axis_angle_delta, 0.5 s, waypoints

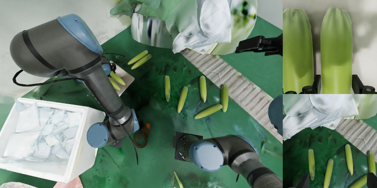R 377 -300 672, 48 2 -88, 1 -100 -2, 88. L 484 410 138, -1 0 -100, 86 -51 -1, 51. Camera 77 4 1003, 28 12 -95, 16 -98 -8

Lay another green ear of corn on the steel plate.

right gripper: 8.8
left position: 0.0 0.0 4.3; rotation: 0.11 -0.99 -0.01 0.5; gripper: 6.0
